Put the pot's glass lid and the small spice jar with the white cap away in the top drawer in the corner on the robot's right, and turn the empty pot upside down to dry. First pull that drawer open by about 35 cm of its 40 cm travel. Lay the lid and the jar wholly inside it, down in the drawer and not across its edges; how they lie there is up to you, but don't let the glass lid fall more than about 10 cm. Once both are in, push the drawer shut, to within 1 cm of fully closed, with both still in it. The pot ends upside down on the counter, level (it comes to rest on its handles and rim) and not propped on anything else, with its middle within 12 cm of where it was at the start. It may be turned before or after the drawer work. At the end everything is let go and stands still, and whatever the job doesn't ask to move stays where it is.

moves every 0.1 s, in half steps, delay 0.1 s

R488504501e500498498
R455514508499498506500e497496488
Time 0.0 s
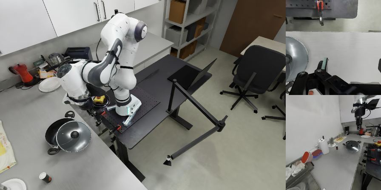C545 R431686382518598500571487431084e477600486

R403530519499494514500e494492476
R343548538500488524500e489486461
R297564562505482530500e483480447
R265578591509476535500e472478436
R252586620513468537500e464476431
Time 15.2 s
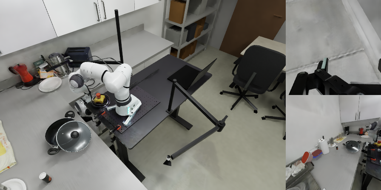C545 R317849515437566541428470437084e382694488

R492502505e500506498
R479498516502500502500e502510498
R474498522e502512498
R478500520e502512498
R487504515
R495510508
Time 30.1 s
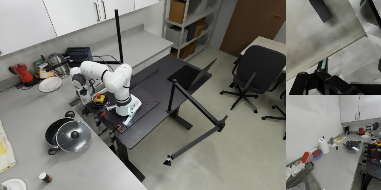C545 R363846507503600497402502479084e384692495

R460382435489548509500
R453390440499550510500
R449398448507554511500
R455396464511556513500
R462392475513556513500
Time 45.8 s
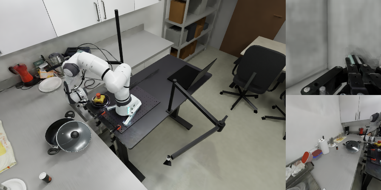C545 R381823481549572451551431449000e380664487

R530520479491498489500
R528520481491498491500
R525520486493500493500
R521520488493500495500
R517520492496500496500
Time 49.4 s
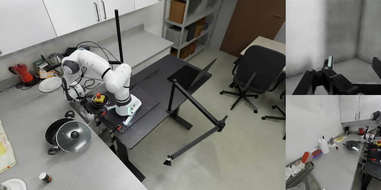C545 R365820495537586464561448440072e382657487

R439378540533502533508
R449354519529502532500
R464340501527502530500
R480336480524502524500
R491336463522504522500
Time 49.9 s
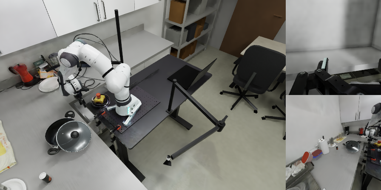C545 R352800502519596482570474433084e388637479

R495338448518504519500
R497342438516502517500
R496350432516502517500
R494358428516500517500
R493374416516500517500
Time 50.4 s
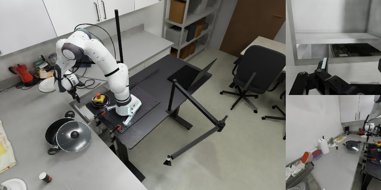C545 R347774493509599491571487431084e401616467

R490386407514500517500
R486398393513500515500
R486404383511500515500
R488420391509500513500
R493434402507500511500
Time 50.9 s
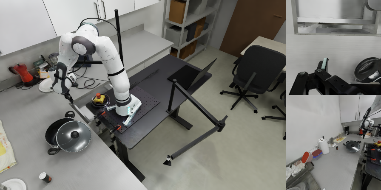C545 R343752471501600502572501431084e420603458

R497444416505500510500
R499460444503500506500
R501462444503500506500
R503462438504500504500
R503460425505498506500
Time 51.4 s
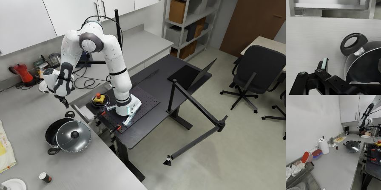C545 R342743456495600505572507431084e429599457

R502466436
R508466431504498504500
R514468431504498504500
R519466420507498505500
R516472436505500506500
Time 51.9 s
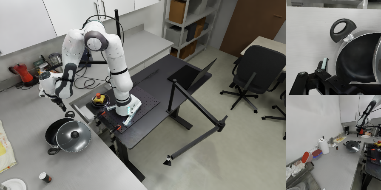C545 R343738442492599508573511433084e434597457

R529478437505500506500
R539482438507500507500
R543484440507500507500
R555488437505504510500
R563490436503508512500
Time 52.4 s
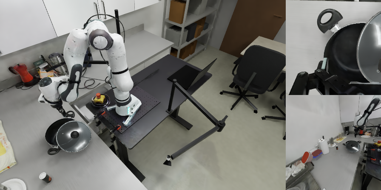C545 R349735429487598512572518433084e439596456

R565492440501510514500
R567494440500514518500
R569494440496518522500
R571496436492520525500
R552496451492514519500
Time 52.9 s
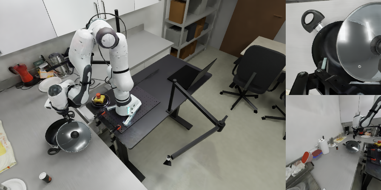C545 R361736417479596516564526428084e444595457

R552500453490516519500
R552502453490520521500
R556504451490522523500
R543502462491516517500
R535502469491514515500
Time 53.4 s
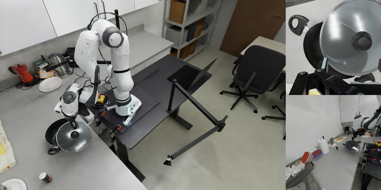C545 R373737408468594515551530420084e449594457

R528502475493512513500
R526504478493512513500
R524504480495510510500
R519502484497508510500
R513502489497506508500
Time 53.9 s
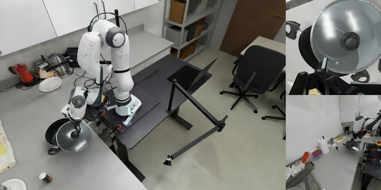C545 R379738403462592514542530415084e451594455

R511500491499506508500
R509500491499506506500
R509500491501504506500
R509500491501504506500
R505500493
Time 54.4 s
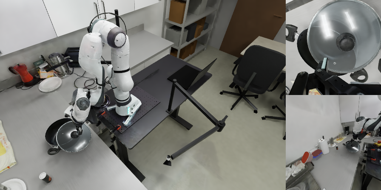C545 R382739401459590514537530412084e452594455

R502500496
hold
hold
hold
hold
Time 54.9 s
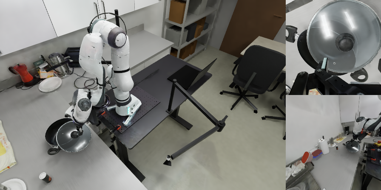C545 R383739400458590514536530412084e452594454

hold
hold
R496500498
R496500498
R496500498
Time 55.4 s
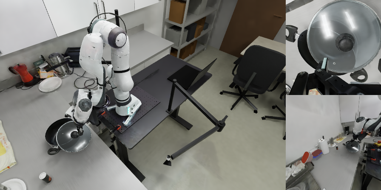C545 R383739400458589514536531412084e452594454

R496500498
hold
hold
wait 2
R490530503
R477556508500500502500
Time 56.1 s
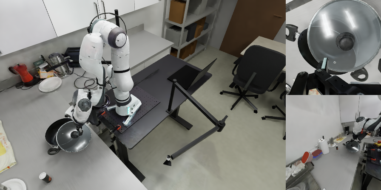C545 R383739400457589514536531412084e451595453

R471578511
R468594507
R470598501499502494500
R476586496497502494500
R480574498497502494500
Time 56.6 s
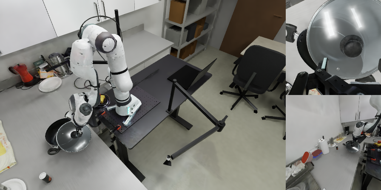C545 R377750404454587516535534413084e438598446

R482562500497502494500
R484552501
R486542503
R490536503
R492530503
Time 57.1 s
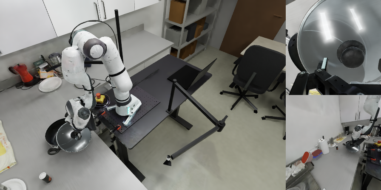C545 R373760404455588516535534413084e426603441

R494526505
R494524505
R495524507
R497522506
R499516506
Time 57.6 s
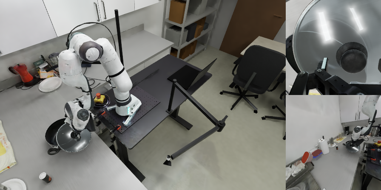C545 R371764404455588515535533413084e422605439

R503512506
R504508504
R505504506
R505504506
R505504506
R506504503
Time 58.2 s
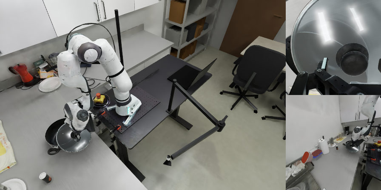C545 R370765404455588515535533412084e420606438

R506502501
R508502499
R506500497
R506500497
R504498500
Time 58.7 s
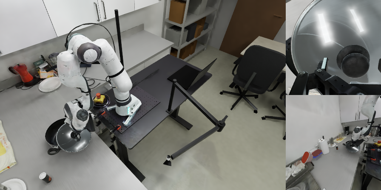C545 R370766405456589515535532412084e420606438

hold
hold
hold
hold
hold
R500498500500500502460
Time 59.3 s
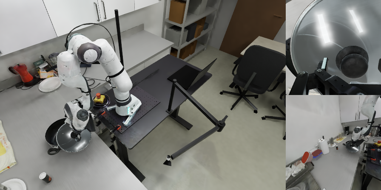C545 R371766405457589515536532412084e420606438

R500498500500500502460
R500498500500500502460
R498498500500500500460
R498498500500500500460
R498498500500500500460
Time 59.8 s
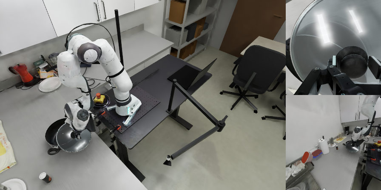C545 R371766404457589515536532412051e420606438

R496498502500500502460
R498500502502500500460
R498498500500500500460
R498498500500500500460
hold
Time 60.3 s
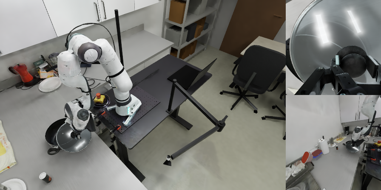C545 R371765404456589515536532412046e421606439

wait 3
R508476497
R517454492
R519430492
R519412490
R506400497500498500490
R494394505
R460392528497504486490
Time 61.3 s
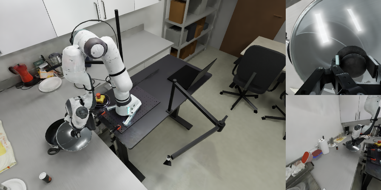C545 R374757403459590515534531411046e429601443

R432392548494508472490
R415404562491510469490
R406416569489510467490e542484548
R407428566487510469490
R430446544490506479490
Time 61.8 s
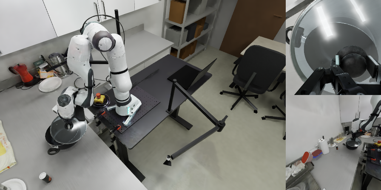C545 R364743411475596515531522407046e439596451

R433460542492506483490
R436470544494508482490
R426472553494510480490
R437478542497506484490
R438488548497508488490
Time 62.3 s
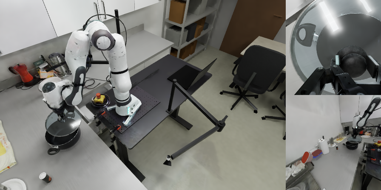C545 R353736421487599510525513404046e439596455

R441498555495512490490
R438502566495514488490
R437504578493516491490
R439504584493518491490
R443506585493518491490
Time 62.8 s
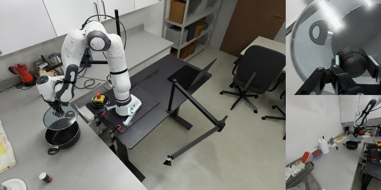C545 R344737433492599507515508401046e435597455

R457504562495514492490
R461504564495514492490
R464506567495516492490
R463508578493518493490
R468504565495514494490
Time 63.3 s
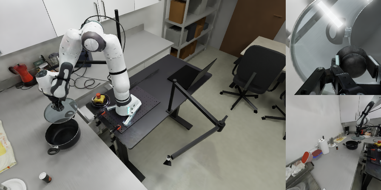C545 R338739447495600505502505400046e430599457

R470506569495514494490
R472508573493516495490
R471512581493520495490
R474508567493514495490
R476512570495516494490
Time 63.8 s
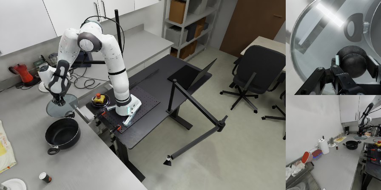C545 R335741462497600503489503401046e426600459

R478514574494518497490
R481516582494520497490
R482512568494516497490
R484514572496516496490
R486516573496518498490
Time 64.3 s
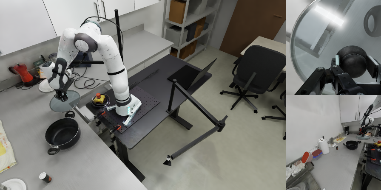C545 R335744476499600502476502403046e422602462

R491520579496520498490
R497526585496522498490
R502530588496522500490
R504534590496524502490
R498526564498516502490
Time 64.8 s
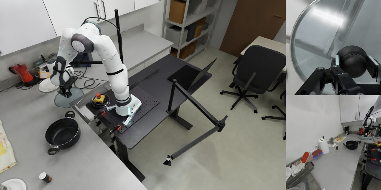C545 R337748491501600501461501408046e418604465

R501528562498514502490
R506530564498516502490
R511536573496518502490
R508530564498514502490
R512534567498514502490
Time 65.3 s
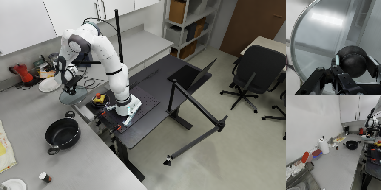C545 R341754503501600501449501414046e414606468

R514538567498516502490
R520544572498518502490
R513536561498512502490
R519542559498512502490
R523546556496512502490
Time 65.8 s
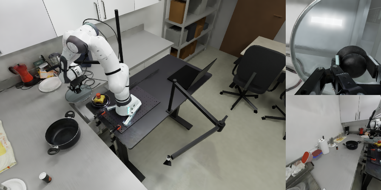C545 R348761515502600501439502421046e410610472

R521542550496510502490
R524546546496510502490
R523542538496508502490
R521540530496508502490
R512530521496504502490
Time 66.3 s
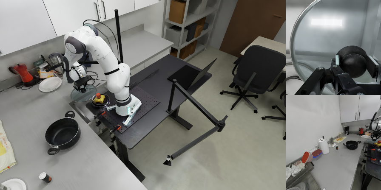C545 R355769523502600501433502426046e407613477

R509526513496502502490
R507522507496502502490
R507520505
R507518505
R508516505496500502490
